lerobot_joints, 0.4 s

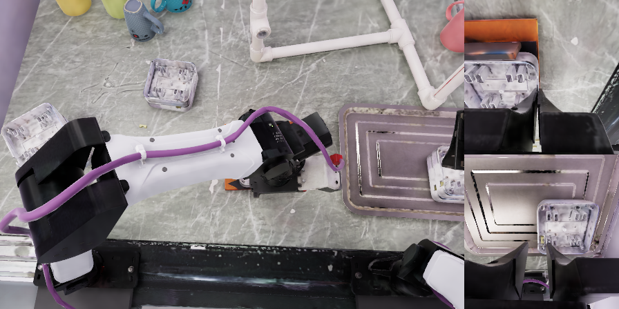R joints -25 68 47 -49 -8 -22, 208 -393 106, 37 -3 -93, -4 -100 1, 30. L joints -63 114 80 -45 5 25, 171 -40 39, 1 -23 -97, -100 -2 -1, 2. Camera -2 7 706, 34 3 -94, 3 -100 -2
{"right_j1.pos": -25.4, "right_j2.pos": 68.1, "right_j3.pos": 47.5, "right_j4.pos": -49.4, "right_j5.pos": -7.7, "right_j6.pos": -22.0, "right_grip.pos": 35, "left_j1.pos": -63.0, "left_j2.pos": 114.4, "left_j3.pos": 80.5, "left_j4.pos": -44.7, "left_j5.pos": 5.3, "left_j6.pos": 24.8, "left_grip.pos": 3}

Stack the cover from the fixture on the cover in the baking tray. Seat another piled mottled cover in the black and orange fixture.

{"right_j1.pos": -25.4, "right_j2.pos": 68.2, "right_j3.pos": 47.5, "right_j4.pos": -49.2, "right_j5.pos": -7.7, "right_j6.pos": -22.0, "right_grip.pos": 35, "left_j1.pos": -62.2, "left_j2.pos": 111.6, "left_j3.pos": 76.0, "left_j4.pos": -43.8, "left_j5.pos": 4.3, "left_j6.pos": 25.4, "left_grip.pos": 0}
